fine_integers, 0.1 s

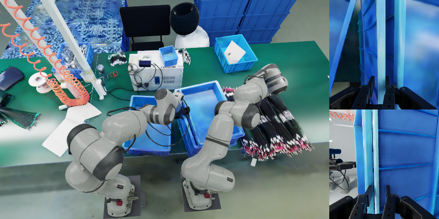R 446 -522 324, -16 89 -42, 7 -41 -91, 30. L 386 -198 323, 8 -42 -90, 16 -89 43, 25. Camera -121 -45 1347, 49 -2 -87, -8 -100 -1
44585,-52187,32448,-19991,-1740,1102,3007,38632,-19834,32275,26859,2449,537,2459

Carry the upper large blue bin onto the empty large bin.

44592,-52186,32791,-19994,-1752,1119,3037,38645,-19832,32254,26858,2448,537,2502
